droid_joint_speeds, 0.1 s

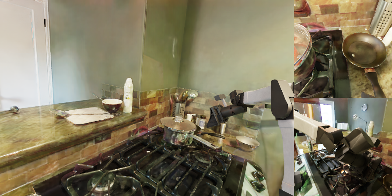R joints -58 113 94 -29 -41 -35, 339 -371 143, 83 -9 -56, -11 -99 -1, 74. Camera 150 488 432, 61 -77 -20, -77 -64 8

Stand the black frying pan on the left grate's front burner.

[-0.14, 0.50, 0.52, 0.05, -0.16, 0.03, 0.01]
